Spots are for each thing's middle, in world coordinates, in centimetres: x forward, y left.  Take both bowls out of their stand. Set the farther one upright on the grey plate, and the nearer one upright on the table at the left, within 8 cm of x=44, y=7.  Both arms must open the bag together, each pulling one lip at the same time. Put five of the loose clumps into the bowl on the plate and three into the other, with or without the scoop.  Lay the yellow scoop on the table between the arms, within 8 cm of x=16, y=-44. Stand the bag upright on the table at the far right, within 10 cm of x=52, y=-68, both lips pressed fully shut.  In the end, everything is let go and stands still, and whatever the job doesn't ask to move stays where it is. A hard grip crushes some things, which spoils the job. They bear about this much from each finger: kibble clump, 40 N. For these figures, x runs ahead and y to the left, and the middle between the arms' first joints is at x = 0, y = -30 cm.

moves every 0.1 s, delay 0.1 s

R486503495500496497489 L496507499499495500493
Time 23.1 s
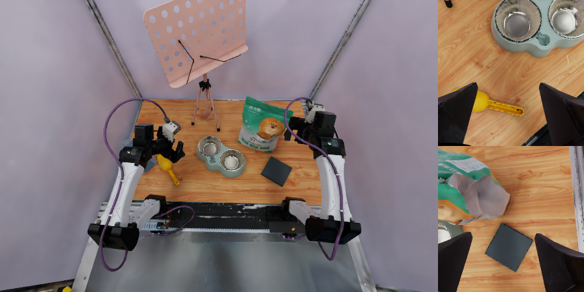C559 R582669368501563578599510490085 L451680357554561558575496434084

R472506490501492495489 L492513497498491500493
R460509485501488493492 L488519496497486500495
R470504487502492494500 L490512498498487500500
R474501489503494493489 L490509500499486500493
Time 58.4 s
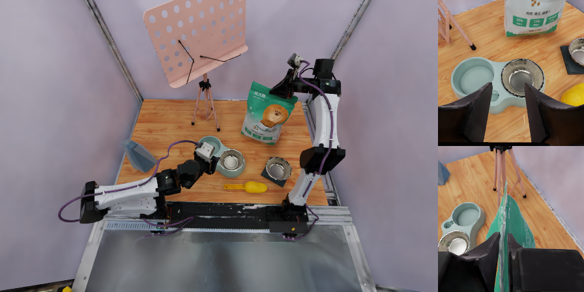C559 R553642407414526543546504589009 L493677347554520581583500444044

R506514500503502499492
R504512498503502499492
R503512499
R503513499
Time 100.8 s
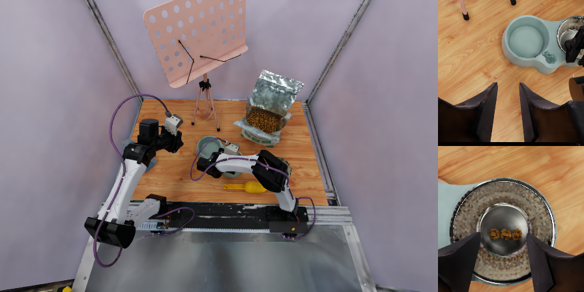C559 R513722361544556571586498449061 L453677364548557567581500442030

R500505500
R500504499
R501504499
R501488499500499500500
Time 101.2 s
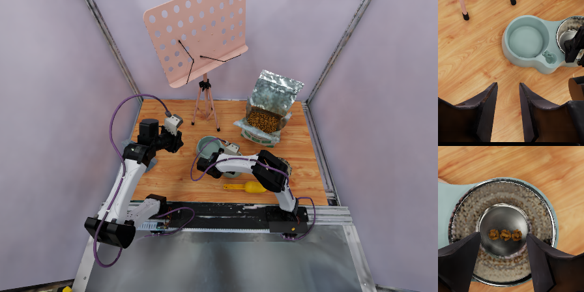C559 R512722361543555571586499449061 L453677364548557567581500442030

R500473498501498500500
R500464498501497501500
R499450495503493502500
R496437495506488504500
R495432494507485505500
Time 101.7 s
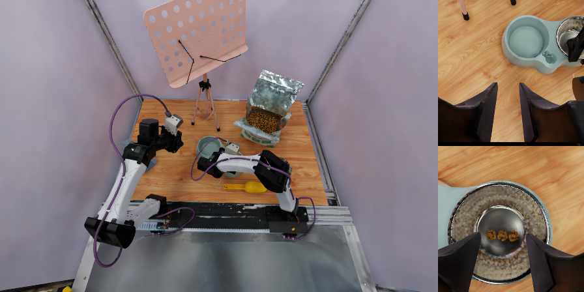C559 R514720360544555571586497449061 L453677364548557567581500442030

R496433491507485503500 L513505497499502499500
R498438492507486501500 L527511495499503498500
R499441492507487499500 L539517493499503497500
R500454495506490498500 L528511498
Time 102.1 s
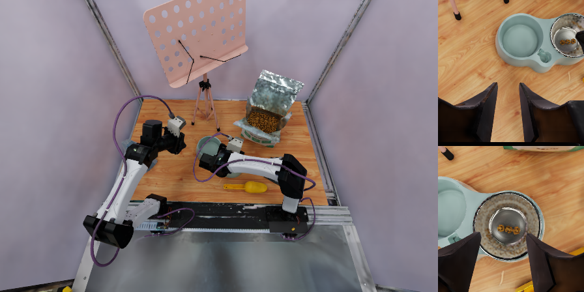C559 R512703357529555578592506461061 L458679362551559563578498438030

R502449496507491499500 L526507503502498496500
R503443496507491500500 L528504505503497495500
R503434495507491501500 L537509503502499494500
R502441496507493502500 L530507503502500495500
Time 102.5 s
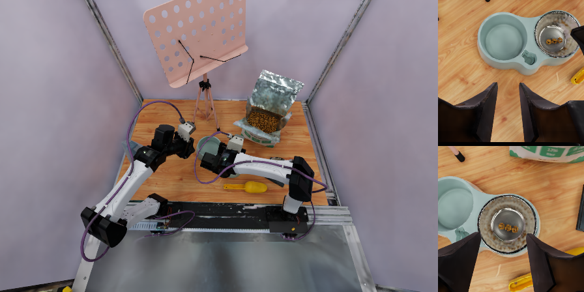C559 R512694356523554581595506468061 L468685359555559559575495435030

R506440497506493501500 L529506505502500493500
R510443498505493499500 L531505505502501492500
R512438497505493499500 L541509501501504490500
R510446497505494500500 L533506502501503492500
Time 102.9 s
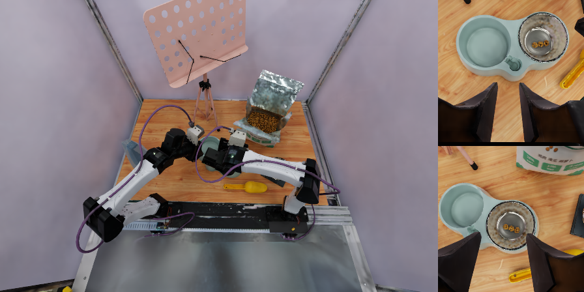C559 R512682355518552583596508474061 L477689357560558555572490431030

R514445499504494501500 L533504503501501492500
R518446500503494500500 L537502503502501492500
R519440501503494500500 L545506500502502492500
R516450500503495501500 L533506501502500493500
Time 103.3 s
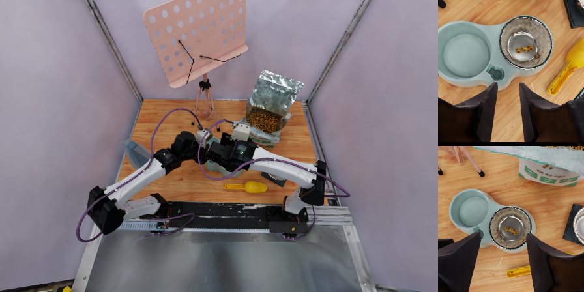C559 R513670354513551585598509480061 L488694355566557549567485427030

R522452504501496501500 L532506503502499493500
R526456506499496500500 L534503504503498493500
R528451510498495501500 L543506502503499493500
R522458506499495502500 L533505502503499494500
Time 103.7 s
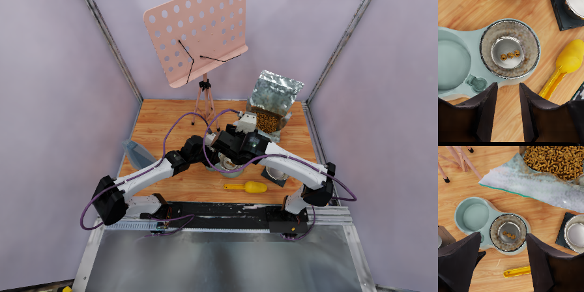C559 R518659357511550586598510482061 L498699353569556545564481425030

R525465509498495501500 L532504503503498493500
R528471513496496501500 L534504504503498493500
R533470521495496501500 L543508502503499493500
R525473514497496502500 L534505502502499494500
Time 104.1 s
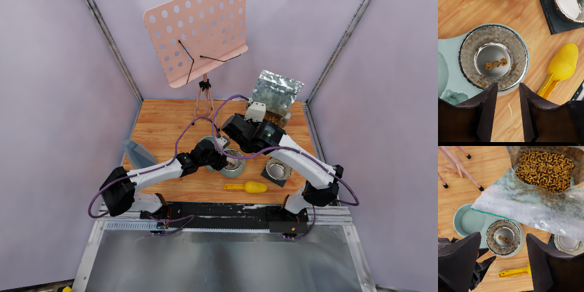C559 R525651362511553584598509481061 L507704351572555543561479424030

R520484516496495501500 L534503504503498492500
R517496519495496501500 L536499506503499489500
R521500527494497502500 L544505503503500489500
R515496523497498503500 L535503503503500491500
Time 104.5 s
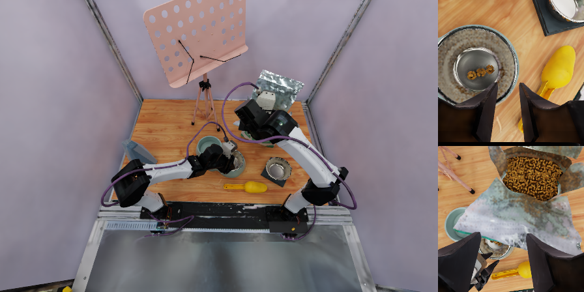C559 R534650369513559580597507479061 L516712349573555540559476423030

R506503523497497503500 L524492505504499492500
R500511525496497503500 L516480509505498491500
R503518532495499504500 L513477510505497491500
R504514526497500503500 L511480508504497493500
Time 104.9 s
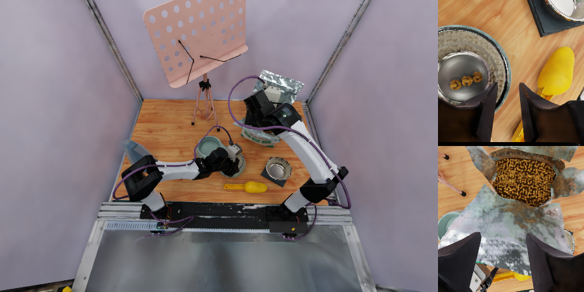C559 R540653376515564575597506476061 L521716348575554538557474422030

R501517525497500503500 L509482508504497494500
R498519525497500503500 L508484507504498495500
R501524529496502503500 L507486505503499496500
R501519525497502503500 L506488503502499497500
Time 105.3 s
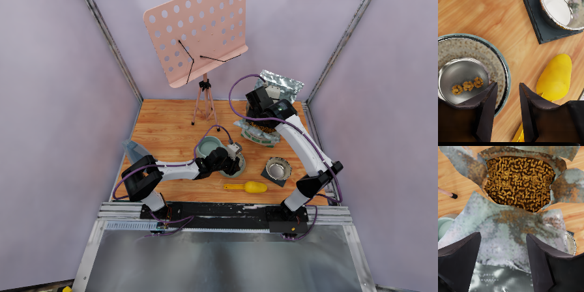C559 R543661383518569570596504471061 L522714349576551540558474423030

R500521524496503503500 L504492501
R498520523496504504500 L501496500
R499522525496505504500
R499518523497505504500
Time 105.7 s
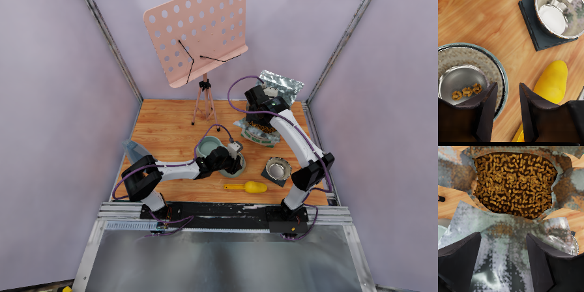C559 R545670388522574563594500467061 L524711350577549542558474423030

R498511520499505505500
R497502518501505506500
R497498517502505506500
R498497515501505505500
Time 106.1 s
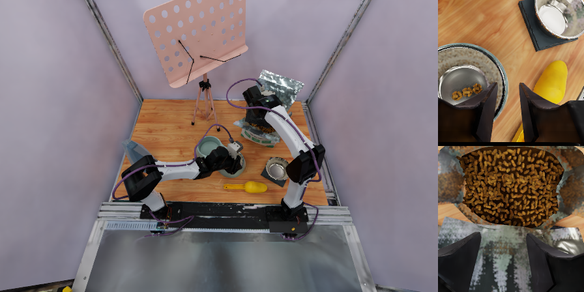C559 R546680392526580555592496461061 L524711350577548542558474423030

R498498511500504504500 L498501499
R498498509500504504500 L498502499
R499497508500503503500 L498503499
R500497507501503503500 L499503499
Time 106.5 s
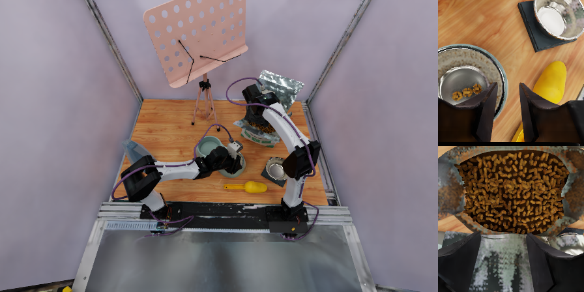C559 R546683396528581551590496457061 L524711350577548542558474423030

R500496508501503503500 L499503499
R499495507501503503500 L499503500
R499493506502502503500 L499502500
R498491505502501503500
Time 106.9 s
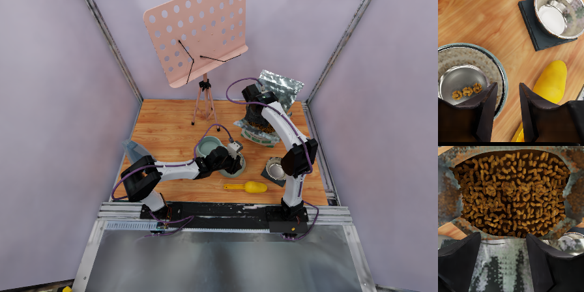C559 R547685397529582549589495454061 L523711350577548542558474423030

R498490503502500503500
R498489503503500503500
R498489504503500503500
R499491503503500503500
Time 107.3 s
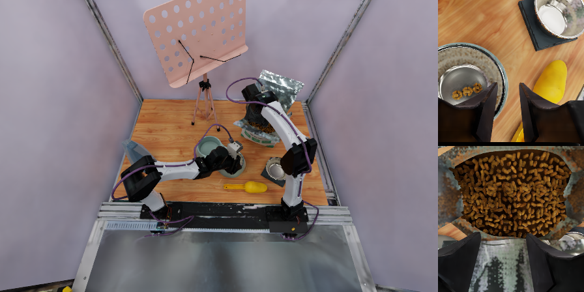C559 R547685397529582548589496454061 L523711350577548542558474423030

R499493502502500502500
R499496501
R499496501
R499497500
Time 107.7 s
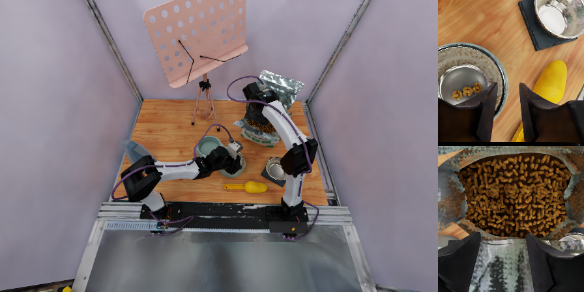C559 R546683398528582550589498454061 L523711350577548542558474423030

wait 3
R505509505 L500507500
R509516510500501500500 L500511500
R511521513 L500515500
R510522514 L500518500
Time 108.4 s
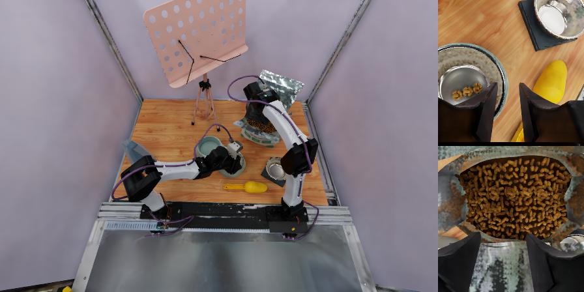C559 R547684399527582550588499453061 L523711350577548542558474423030

R506518514 L499523499
R502516513 L498523499
R502515511 L499521499
R502516510 L499519500
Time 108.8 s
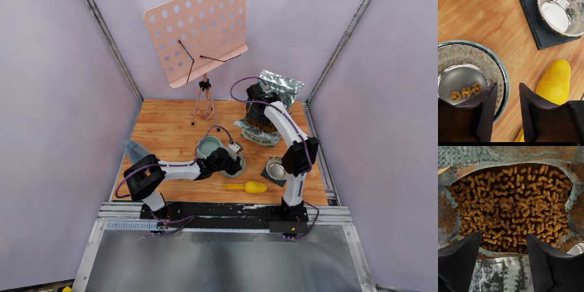C559 R550689402528582550587500451061 L524714350577548542558474423030

R503516509 L499518500
R502514507 L498515500
R502516506 L498516499
R501517506 L498516499
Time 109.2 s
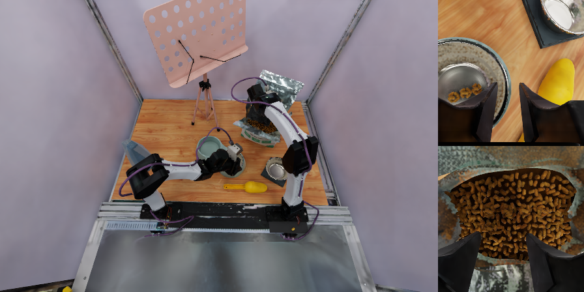C559 R551690404528582550587501451061 L524717350577548542558474423030

R501517505 L498516498
R501513504 L498515498
R501512504 L498512498
R501512503 L498510499
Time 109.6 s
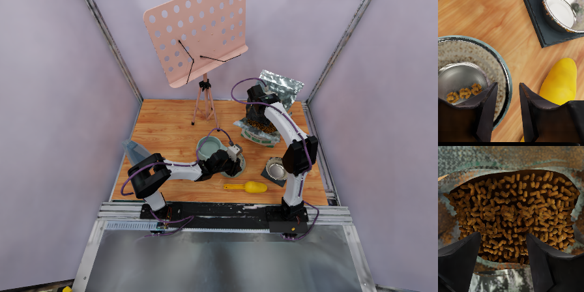C559 R551692404527582551587501452061 L524718350577548542558474423030

R501512503 L497511499
R501512502 L497511499
R501510502 L497510498
R501507502 L498506499
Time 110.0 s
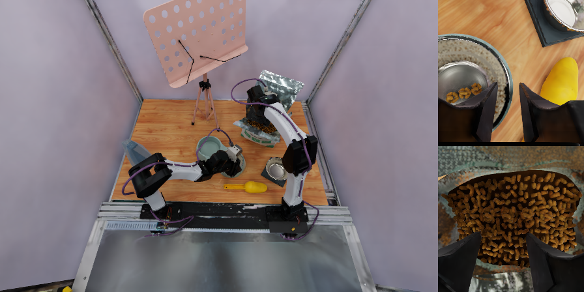C559 R551693405527582550588500452061 L524720350577548542558474423030

R500503501
R500503500
R500503499
R500503499
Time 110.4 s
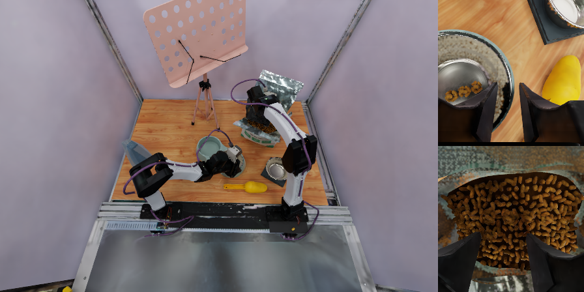C559 R551694405527582551588500453061 L523721350577548542558474423030

R500503499
R500503499
R501503499
R500503499
R500503499
R500503499499501500460 L500501500500501500470
R501503499499501500460 L500501500500501500470
R500503499499501500460 L500501500500500500481
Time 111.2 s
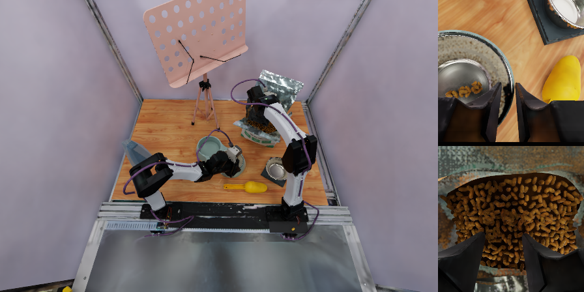C559 R551694405528581551588499453036 L524720350577548542558474423017

R499502499499500501487 L500502498499501501486
R498502498499500501492 L499502498499500501486
R497503498499500501495 L499502499499500501486
R498503498499500501495 L499502498
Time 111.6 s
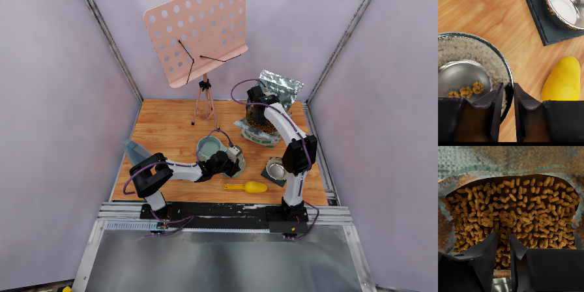C559 R552694406529581551588499453015 L524720350577548542558474423014

R498503498499500501495 L499502499
R496489495499500501505 L499502499
R494475491 L499502499
R490463484 L499499499502500503490
R488451478 L499496498505500505490
R487444473 L499493499508500507490
R489454477 L500487499511500509490
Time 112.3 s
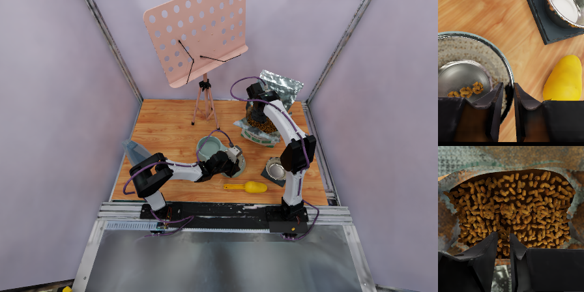C559 R550688403528583548588498452015 L524720350577548542558476422014

R495469482 L500483499513500510490
R502481488 L500475500514499511490
R503483492 L501468501515499510490
R502482496503501499500 L502460503513499506490
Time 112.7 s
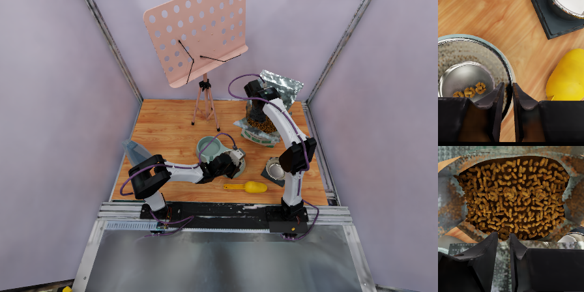C559 R547683399527584547588498453015 L523719349572552545558490419012

R501482498504501499500 L501456505510498503490
R500484499504500499500 L501455507507498500491
R501492499 L503456507506498498491
R502497499 L504459507506498497492
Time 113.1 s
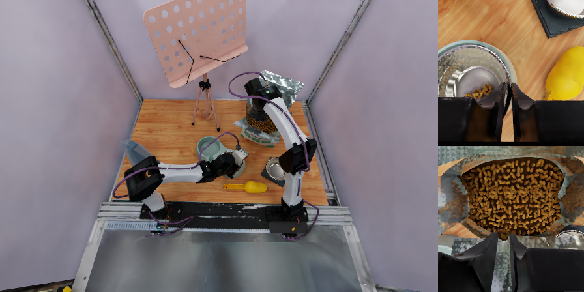C559 R547679399528583548588499452015 L523714348569555548559497419009

R502497500 L505462506506499496492
R502497500 L505462506507499496492
R501497500 L507461507507499495492
R501498500 L508459507507499494492
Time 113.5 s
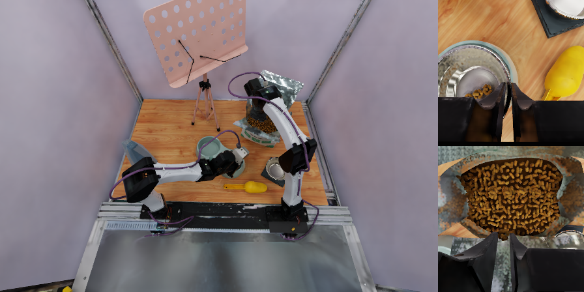C559 R548679398529582549588498452015 L522711348567557547559498419009

R501498500 L508458507507499493492
R500498500 L508460507507499493492
R500498500 L507463506507499494492
R500498500 L508465507507499494492
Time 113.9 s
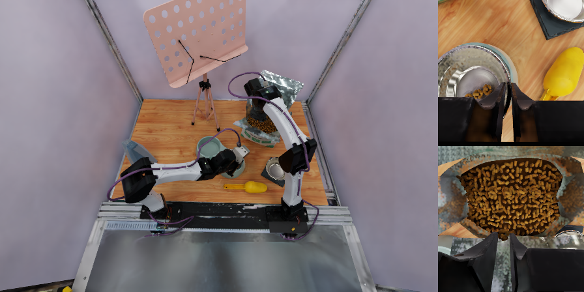C559 R548679398529582549588498452015 L522709348567557547559498419009

R500498500 L508467507507499494492
L508468507507499493492
L509467507507499493492
L508470506507499493492
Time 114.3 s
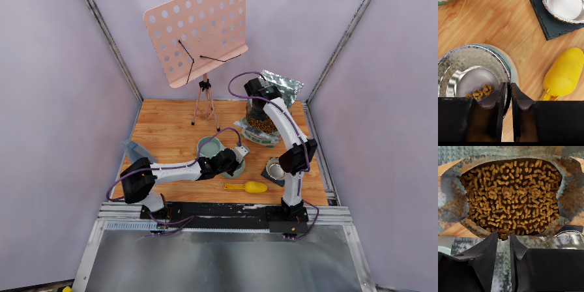C559 R548679398529582549588498452015 L522707348567557548559499419009

L507477504505499495492
L504490502503500497492
L502499501
L501503501
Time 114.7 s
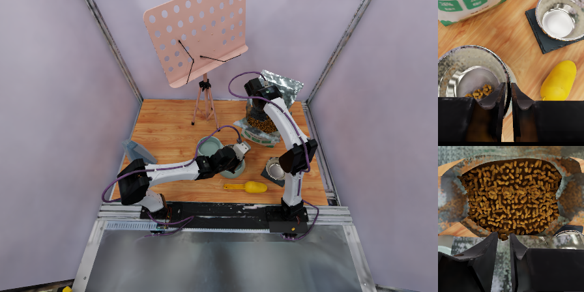C559 R548679398529582549588498452015 L524699350569550551560500420009

L500504500
L500504500
L499505500
L499506499
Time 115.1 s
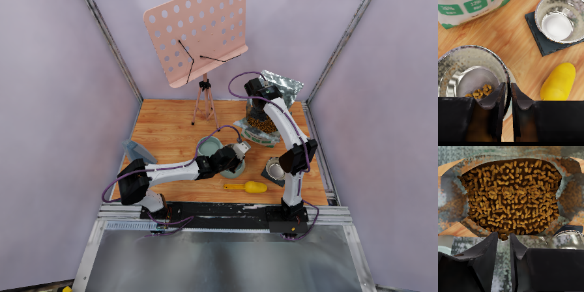C559 R548679398529582549588498452015 L524699350570549552559500420009

L498506499
L498506499
L498506499
L498506499
L498506499
L498506499
L499505499
L499504500
L500503500
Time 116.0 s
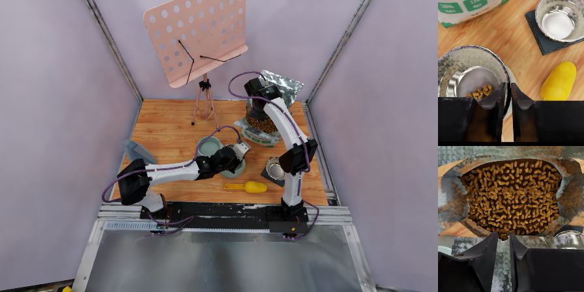C559 R548679398528582549588498452015 L524699350570549552559500420008

L500503500
L501502499
hold
hold
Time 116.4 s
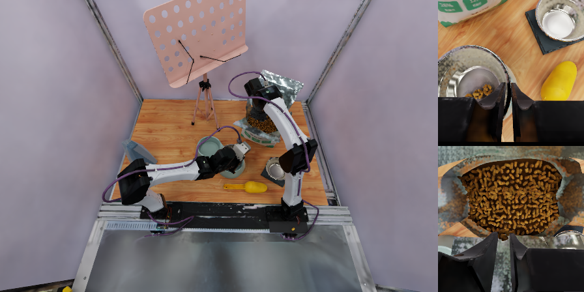C559 R548679398528582549588498452015 L524700350570550552559500420008

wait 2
R507492491504498502500 L487492504501495501492
R515483482507496504500 L474485507503491502492
R520474474511494505500 L462478510504488503492
R525465476514494507500 L452476513505486503492
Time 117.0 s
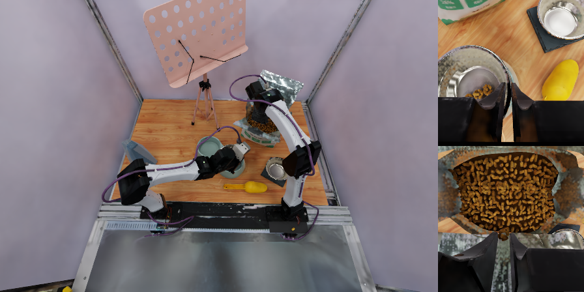C559 R549680395528582549589497454015 L523700350569551552560501420008

R528470481513494507500 L447478518505485502492
R530482483510494506500 L444488520504485504492
R518495492505495504500 L457497514502489505492
R517501491504494503500 L459500514502490505492
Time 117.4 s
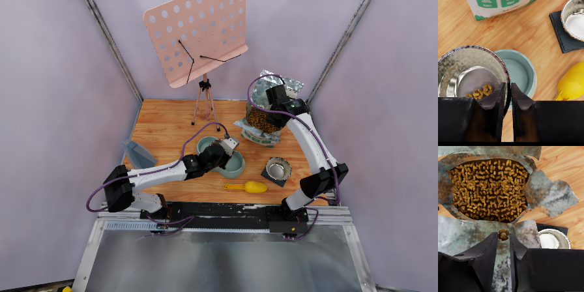C559 R561669384522576561590509457015 L509693354561548563570504428008

R517501489504494503500 L458499515503490505492
R526503482505494503500 L450499520504489505492
R520497487505495503500 L461496516504491504492
R517497487506494503500 L464496518504492503492
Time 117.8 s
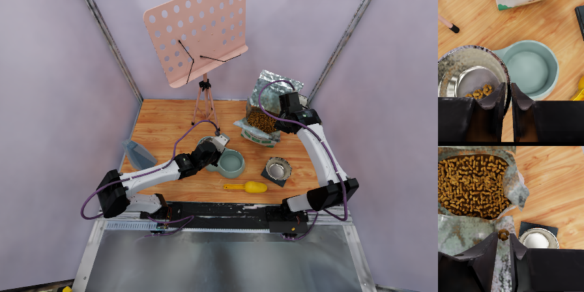C559 R569670378519575564591511460015 L498694359554549568576507435008

R515502487506494502500 L464499520503492503492
R521513481504494502500 L458503524503491504492
R516508486503495502500 L467499518503493502492
R512507487505494502500 L472498517504496501492
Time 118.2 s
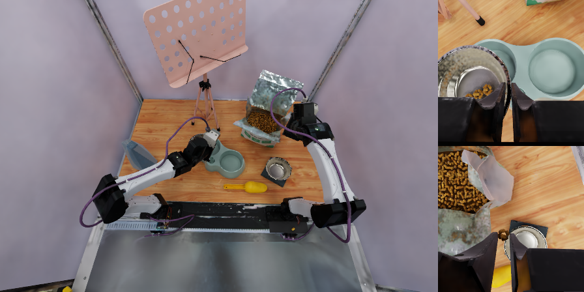C559 R577671370518572567591514462015 L486696367544550574582511444008

R508512487505494501500 L473499519504497500492
R512524480503494501500 L468501524504496500492
R509516486503495501500 L475498520504496500492
R503516489504495500500 L478498518504498499492
